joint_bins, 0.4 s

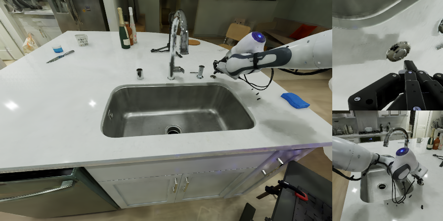R joints -30 52 2 -69 -2 159 39, 791 -430 848, 53 -27 -80, 81 43 39, 0. Camera 445 428 1277, 49 -53 -69, -71 -70 3

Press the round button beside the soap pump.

128 133 128 130 128 131 128 1
